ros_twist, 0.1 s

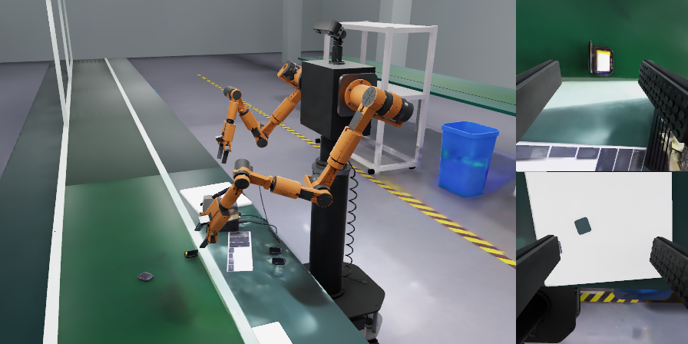R 378 -399 186, 25 2 -97, -1 -100 -2, 72. L 620 169 95, 35 -47 -81, 2 -86 52, 65. Camera 938 1681 912, -32 -88 -34, -94 34 0

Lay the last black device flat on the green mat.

right_twist: {linear: {x: 0.000, y: 0.000, z: 0.000}, angular: {x: 0.00, y: 0.00, z: 0.00}}
right_gripper: {position: 0.072}
left_twist: {linear: {x: 0.000, y: 0.000, z: 0.000}, angular: {x: 0.00, y: 0.00, z: 0.00}}
left_gripper: {position: 0.067}
